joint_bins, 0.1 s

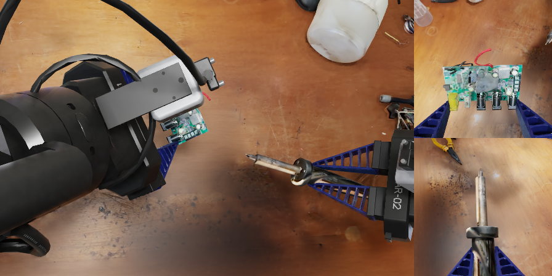R joints -49 -86 93 -132 -6 0 -49, 217 -94 128, 19 79 -58, 97 -26 -3, 22. L joints -52 87 -78 -141 33 26 62, 282 97 168, 34 -62 -71, -92 -39 -9, 67. Camera 156 170 689, 18 -23 -96, -6 -97 22

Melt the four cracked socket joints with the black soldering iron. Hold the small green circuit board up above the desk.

147 129 115 123 134 141 128 0 121 119 127 128 136 150 125 135
